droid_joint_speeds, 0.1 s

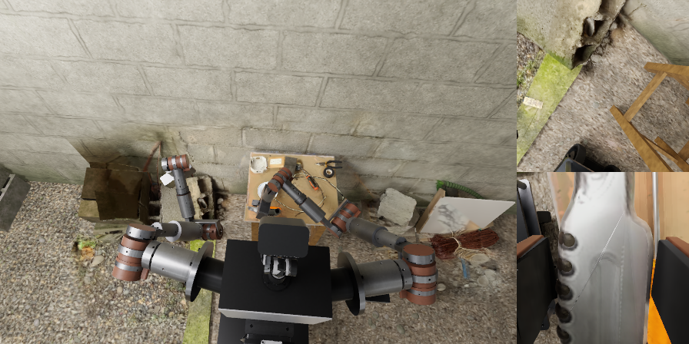R joints -51 106 54 -70 18 99 -26, 356 59 79, 3 17 -98, 99 -15 0, 41. L joints -114 -108 74 -119 23 119 -26, 463 443 140, 29 -1 -96, 62 -76 19, 72. Camera -196 47 1411, 50 3 -87, 7 -100 1

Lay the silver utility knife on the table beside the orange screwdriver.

[0.05, -0.02, -0.25, 0.36, 0.17, -0.37, 0.07, 1.00, 0.00, 0.00, 0.00, 0.00, 0.00, 0.00, 0.00, 0.00]
